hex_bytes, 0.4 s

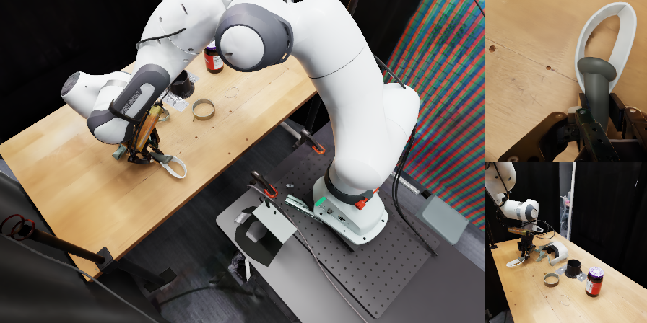R -279 873 468, 36 93 -7, -34 7 -94, 26. Camera 913, -1 89 46, 100 1 0

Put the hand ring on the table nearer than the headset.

7FA7FB81680580B80AFEC
